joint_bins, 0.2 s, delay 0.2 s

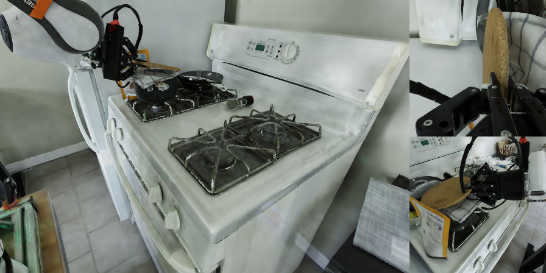R joints 10 -13 25 -141 -141 156 63, 505 317 177, 91 27 -32, -31 -9 -95, 11. Camera 228 -376 340, 53 66 -54, 79 -62 2

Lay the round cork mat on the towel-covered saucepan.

128 128 128 126 127 127 129 84
